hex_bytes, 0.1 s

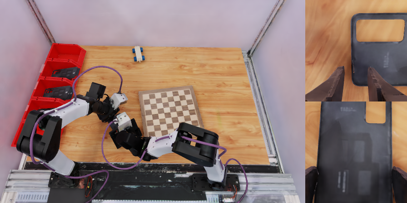R -127 974 375, -47 51 72, 84 0 55, 76. L -194 966 455, 43 87 26, 52 0 -86, 23. Camera 992, 1 87 49, 100 -1 0

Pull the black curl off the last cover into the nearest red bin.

8008008008008008003F37FC7FD807800800800C09
